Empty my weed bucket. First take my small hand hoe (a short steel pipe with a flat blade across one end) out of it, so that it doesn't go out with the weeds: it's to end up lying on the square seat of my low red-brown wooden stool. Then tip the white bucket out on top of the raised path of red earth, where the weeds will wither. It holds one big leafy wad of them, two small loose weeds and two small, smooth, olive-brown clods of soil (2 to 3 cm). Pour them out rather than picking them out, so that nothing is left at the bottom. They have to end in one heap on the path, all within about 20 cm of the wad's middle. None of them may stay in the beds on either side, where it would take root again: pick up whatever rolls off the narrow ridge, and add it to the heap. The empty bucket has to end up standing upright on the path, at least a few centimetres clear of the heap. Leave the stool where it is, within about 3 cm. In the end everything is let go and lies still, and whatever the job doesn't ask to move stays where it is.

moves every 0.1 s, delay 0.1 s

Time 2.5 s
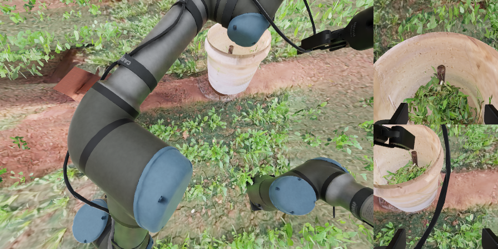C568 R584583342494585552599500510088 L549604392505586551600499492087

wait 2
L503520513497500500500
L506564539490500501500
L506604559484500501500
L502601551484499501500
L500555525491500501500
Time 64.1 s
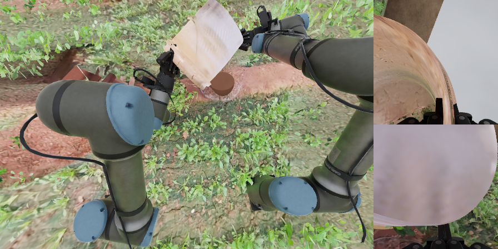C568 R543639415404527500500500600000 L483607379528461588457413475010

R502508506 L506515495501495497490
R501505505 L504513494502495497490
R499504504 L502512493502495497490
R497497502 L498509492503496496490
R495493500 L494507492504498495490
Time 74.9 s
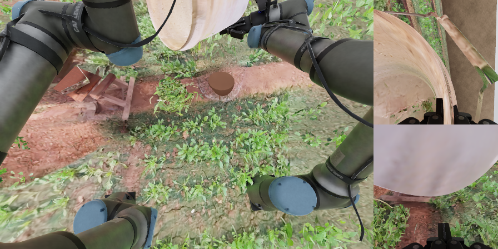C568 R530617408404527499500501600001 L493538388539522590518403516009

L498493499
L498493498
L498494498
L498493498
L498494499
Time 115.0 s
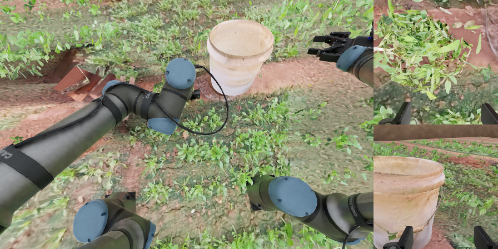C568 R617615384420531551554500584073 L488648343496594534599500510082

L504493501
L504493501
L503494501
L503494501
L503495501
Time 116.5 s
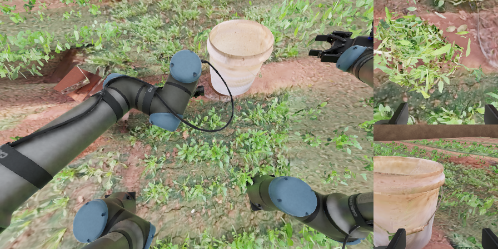C568 R617615384420531551554500584088 L492643343496594534599500510087

L502498500
L502497501
L502497501
L502497501
L501498500
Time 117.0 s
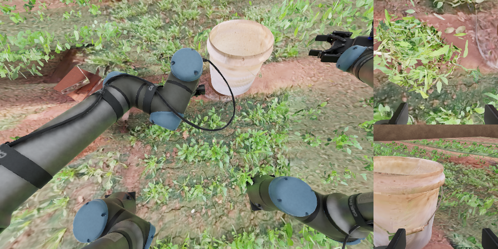C568 R617615384420531551554500584088 L492642343496594534599500510087

hold
hold
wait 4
L487494503501497499500
L454481506504490498500
L413467505507482497500
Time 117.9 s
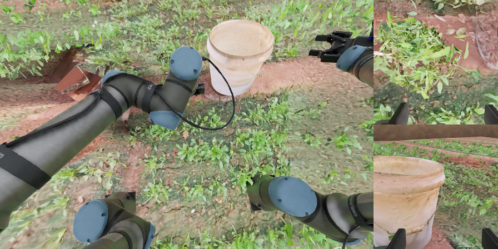C568 R617615384420531551554500584088 L489640344496594535599499513087

L385459498510476497500
L381461488510474498500
L398470480509477499500
L433482482506484500500
L470494490503493500500
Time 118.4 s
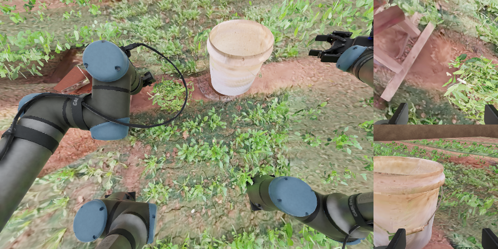C568 R617615384420531551554500584088 L446624342486589544590492544087

L493500498
hold
hold
hold
hold
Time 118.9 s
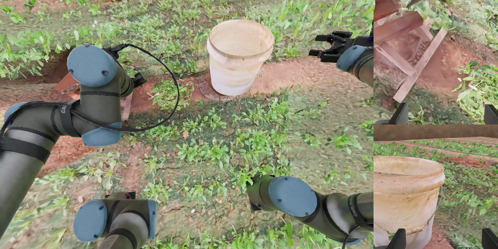C568 R617615384420531551554500584088 L438623340483587546587491549087

hold
hold
hold
hold
hold
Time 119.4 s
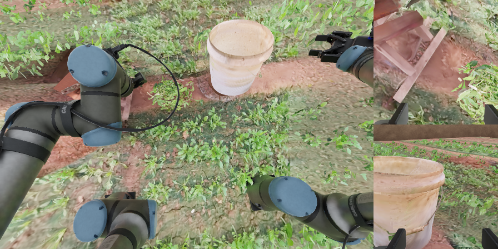C568 R617615384420531551554500584088 L438623340484588545587491549087

hold
hold
hold
hold
hold
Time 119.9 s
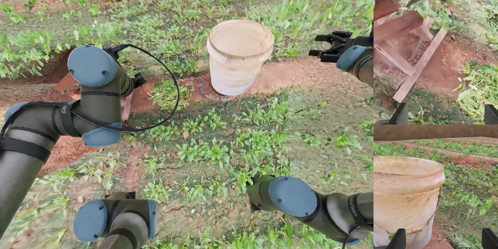C568 R617615384420531551554500584088 L438623340484588545587491549087

done
